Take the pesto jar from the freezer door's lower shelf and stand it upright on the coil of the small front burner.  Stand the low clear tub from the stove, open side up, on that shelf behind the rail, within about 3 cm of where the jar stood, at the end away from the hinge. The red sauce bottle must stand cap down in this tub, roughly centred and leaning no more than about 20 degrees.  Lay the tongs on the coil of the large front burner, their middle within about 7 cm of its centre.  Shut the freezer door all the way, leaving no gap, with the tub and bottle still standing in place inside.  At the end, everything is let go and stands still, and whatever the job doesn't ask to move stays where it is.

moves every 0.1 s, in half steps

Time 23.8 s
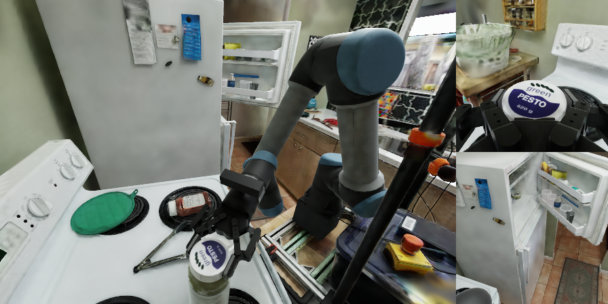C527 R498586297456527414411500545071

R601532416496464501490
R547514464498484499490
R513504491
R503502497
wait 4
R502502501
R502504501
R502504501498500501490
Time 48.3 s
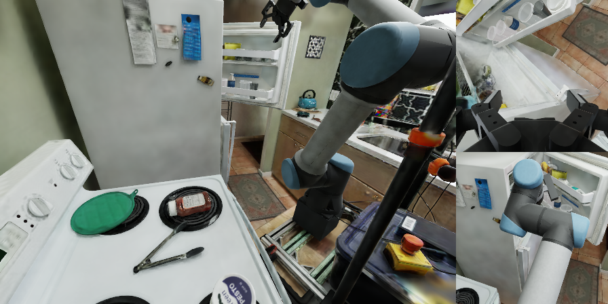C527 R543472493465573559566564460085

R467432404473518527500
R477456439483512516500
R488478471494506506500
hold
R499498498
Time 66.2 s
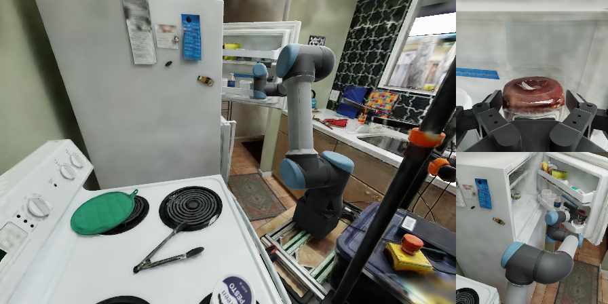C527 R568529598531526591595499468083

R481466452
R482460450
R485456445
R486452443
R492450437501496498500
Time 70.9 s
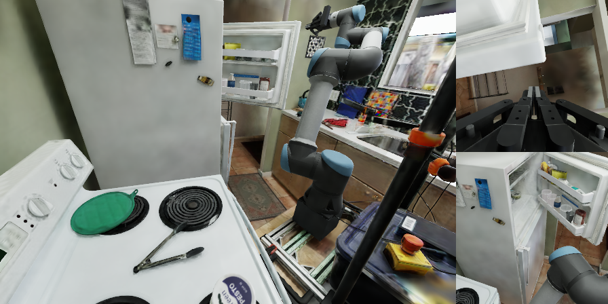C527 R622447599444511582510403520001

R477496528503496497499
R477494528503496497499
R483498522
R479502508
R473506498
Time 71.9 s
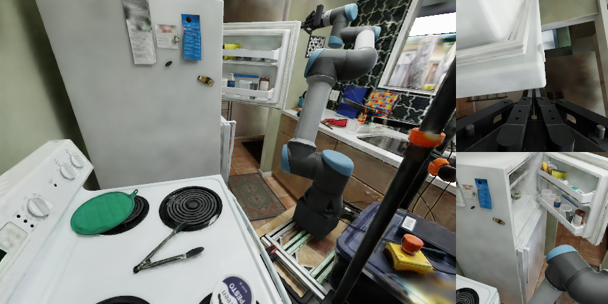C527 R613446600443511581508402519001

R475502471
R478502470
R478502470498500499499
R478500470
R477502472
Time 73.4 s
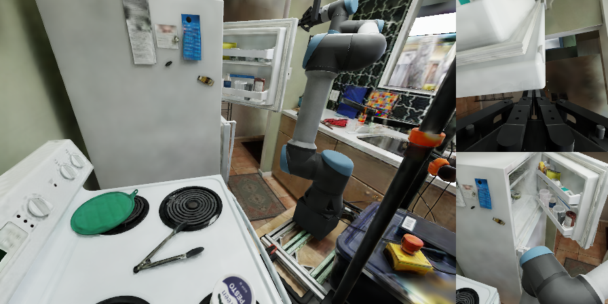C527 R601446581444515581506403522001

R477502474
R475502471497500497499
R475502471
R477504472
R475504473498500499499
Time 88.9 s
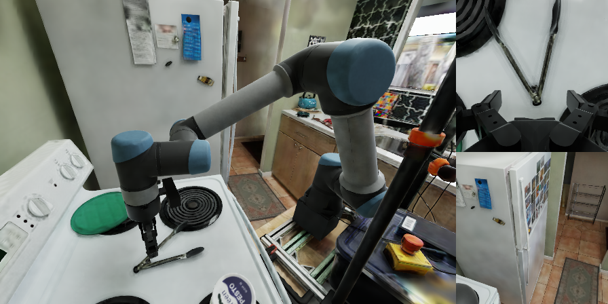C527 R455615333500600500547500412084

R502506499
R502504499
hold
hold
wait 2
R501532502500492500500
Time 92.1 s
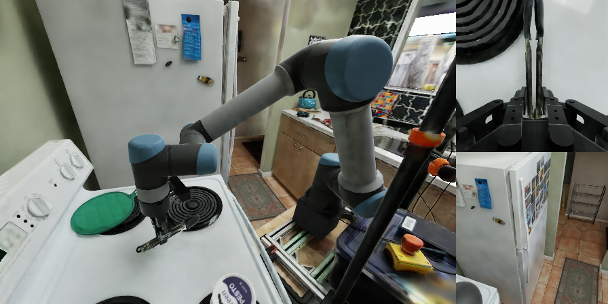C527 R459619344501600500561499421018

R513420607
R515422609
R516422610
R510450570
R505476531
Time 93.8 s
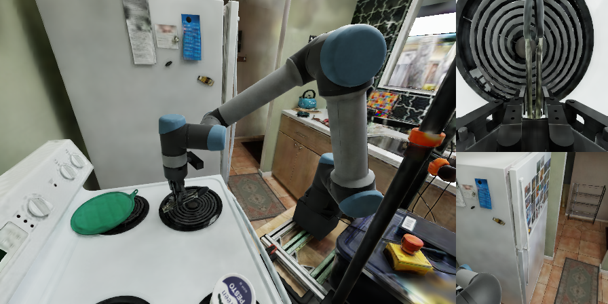C527 R463621379500600500561500421018

R519578567
R507524519
R502504501
hold
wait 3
R500502500500500500540
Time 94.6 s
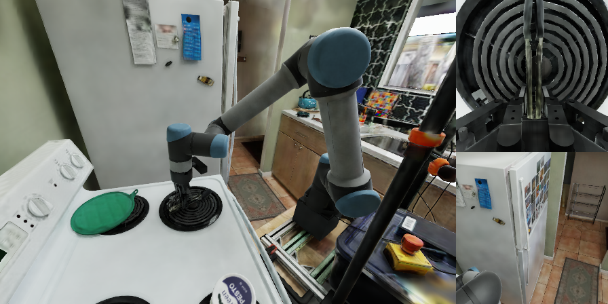C527 R465627384500600500561500421018

R500502500500500500540
R500500500500500500540
R500500500500500500540
R500500500500500500540
R498498499500500500529
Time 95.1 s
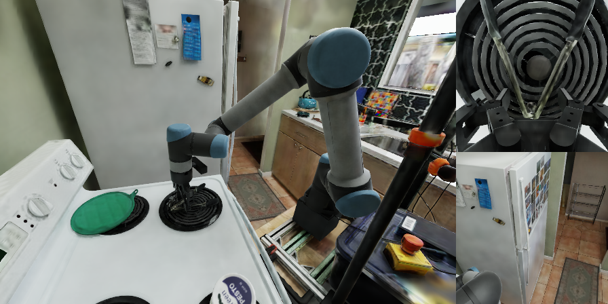C527 R465627384500600500561500421069

R500462500500500500517
R500426500500500500505
R500398500
R498396499
R498394499
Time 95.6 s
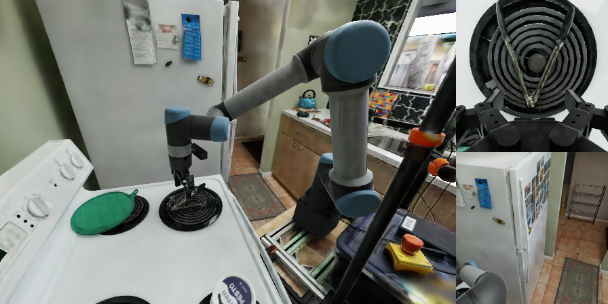C527 R465611384501600500561499421080

R498394499
R498430499
R498466499
R498494499
R498496499
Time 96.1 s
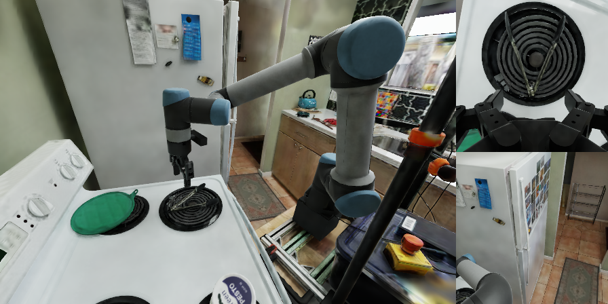C527 R465600384500600500561499421080

hold
hold
hold
hold
hold
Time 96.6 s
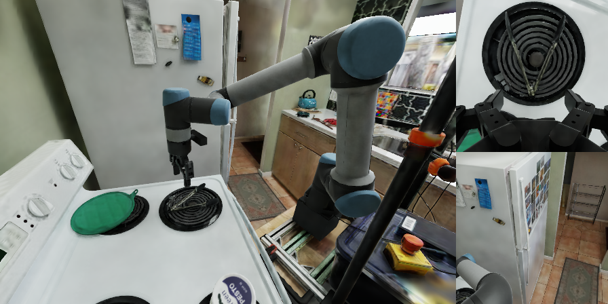C527 R465600384500600500561499421080

hold
hold
hold
hold
hold
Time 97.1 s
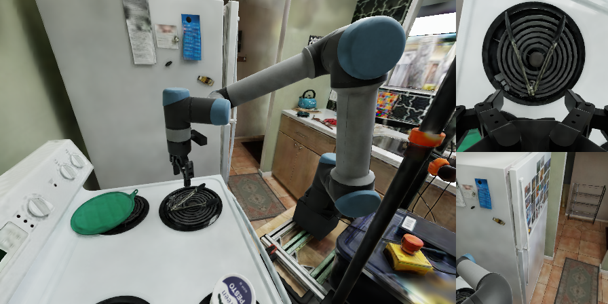C527 R465600384500600500561500421080

hold
hold
hold
hold
hold
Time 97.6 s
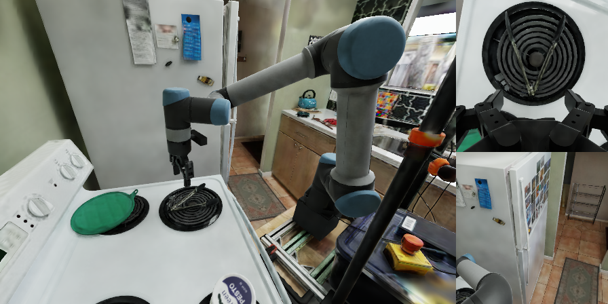C527 R465600384500600500561500421080

done
